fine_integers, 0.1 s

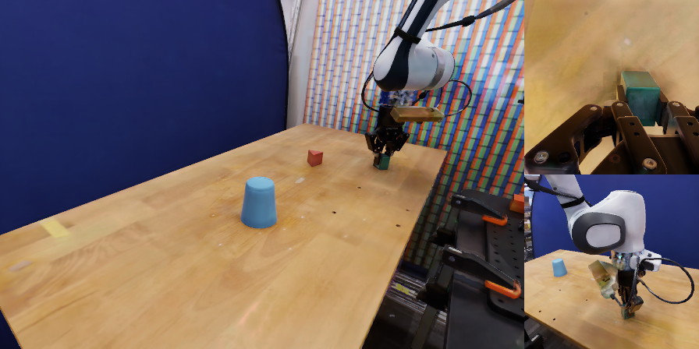R 431 -265 25, 0 1 -100, 64 77 0, 28. Camera 242 600 330, 54 -73 -41, -79 -61 3
43069,-26478,2512,-10706,-29495,-69,2787

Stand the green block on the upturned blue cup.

43075,-26478,2743,-10706,-29498,-68,3
